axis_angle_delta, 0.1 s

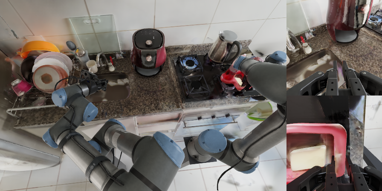R 355 -699 88, 0 9 -100, -100 8 0, 23. L 401 231 261, 67 -47 -57, -58 -81 -1, 13. Camera -148 41 968, 51 -3 -86, -10 -99 -2

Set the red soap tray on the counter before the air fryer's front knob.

right position: 0.2 0.1 0.0; rotation: 0.02 0.79 0.61 0.1; gripper: 0.0
left position: 0.0 0.0 0.0; rotation: 0.06 0.95 0.31 0.1; gripper: 1.2
